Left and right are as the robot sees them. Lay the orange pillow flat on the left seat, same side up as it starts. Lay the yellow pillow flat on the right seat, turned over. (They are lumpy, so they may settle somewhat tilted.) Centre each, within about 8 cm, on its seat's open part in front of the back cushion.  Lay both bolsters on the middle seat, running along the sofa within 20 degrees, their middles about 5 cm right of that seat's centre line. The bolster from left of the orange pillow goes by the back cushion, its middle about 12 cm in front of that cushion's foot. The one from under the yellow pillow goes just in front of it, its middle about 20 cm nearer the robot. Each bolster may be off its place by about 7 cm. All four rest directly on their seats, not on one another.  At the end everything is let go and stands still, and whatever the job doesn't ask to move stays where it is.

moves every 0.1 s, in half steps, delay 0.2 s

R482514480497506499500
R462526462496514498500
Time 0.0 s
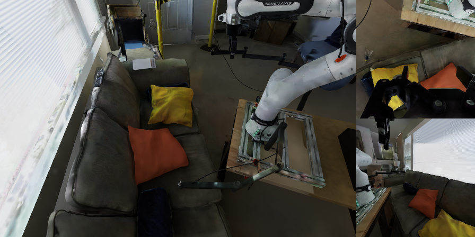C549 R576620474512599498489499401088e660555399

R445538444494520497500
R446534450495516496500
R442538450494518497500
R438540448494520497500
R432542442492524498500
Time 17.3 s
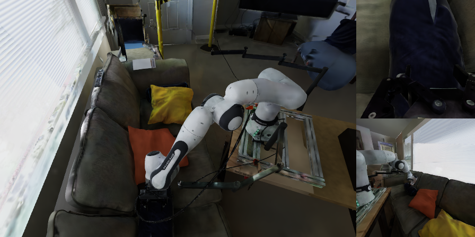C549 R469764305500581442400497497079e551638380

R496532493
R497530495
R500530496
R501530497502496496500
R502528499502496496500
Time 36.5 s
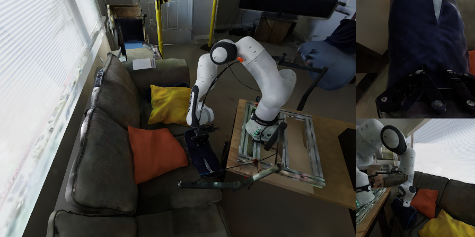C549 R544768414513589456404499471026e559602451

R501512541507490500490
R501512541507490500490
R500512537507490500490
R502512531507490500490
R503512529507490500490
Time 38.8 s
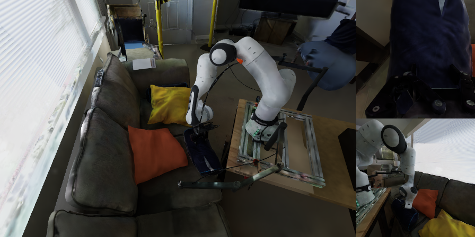C549 R543770421515590459406499465061e558602450

R505500497
R505500497
R503500498
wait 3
R492460518
R482420538
R468384560
R452354573499500503500
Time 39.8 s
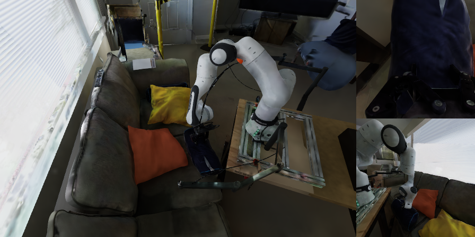C549 R544769421515590459406500465061e559600450

R458378556
R448384558501500509500
R439392558502498511500
R429412561503498514505
R422424561504498516505
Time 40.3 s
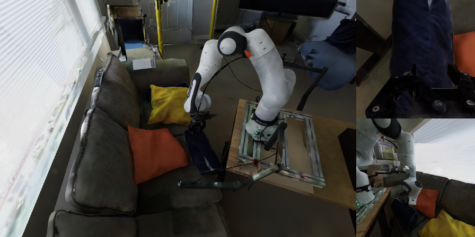C549 R536752433512591461406498466061e565585447

R415436558503498517500
R437454539500498512500
R432466539501498513500
R425472543500496516500
R412474551503496521500
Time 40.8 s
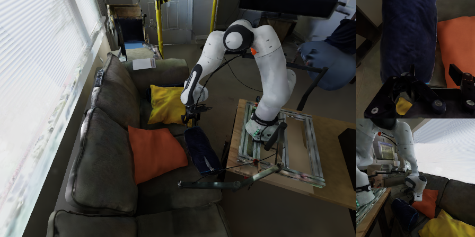C549 R524742442504594466407491465066e569579445

R424478541501496518500
R419482544504496519507
R412488544505494520507
R400490550507494524505
R416494539503494521500
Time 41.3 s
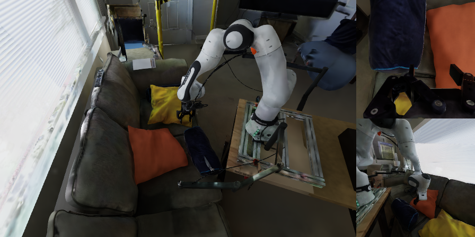C549 R515739449498595469407486465069e570579446

R415494542503494521500
R410494547504494523500
R399492553507494524500
R415494542505496520500
R412494544505496520507
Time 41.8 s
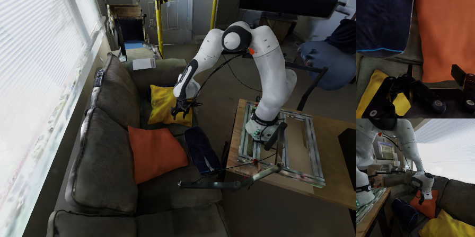C549 R501738457487596474410478462074e569582448

R409492546506494522507
R397490554506494527505
R416492543505494520500
R414492547505496520500e488536519
R409492550506496522500
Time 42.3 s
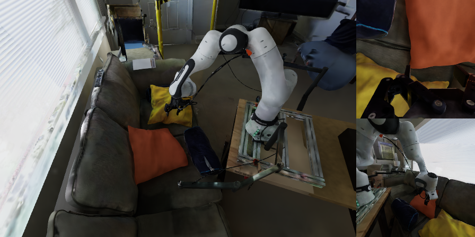C549 R489737463479595478413471460080e567585451

R401490552507494524500
R414492543506496522500
R421492539503496521507
R428492535502498520507
R434492533503498517500
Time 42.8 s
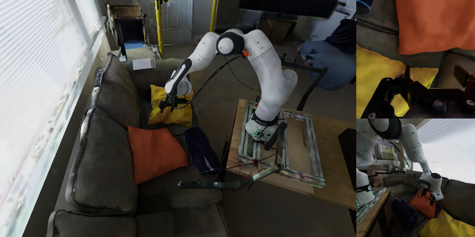C549 R477736471470594482417465457081e566591453

R439490530502498515500
R444490527502496515500
R450490522501496513500
R455490521501498513500
R457490522502498512500
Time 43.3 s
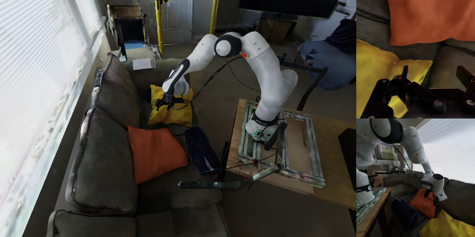C549 R469736475464592484419461456088e564595455

R459490521502498511500
R460490518502498511500
R465490515502498511500
R470490512501496509500
R474490510500496507500
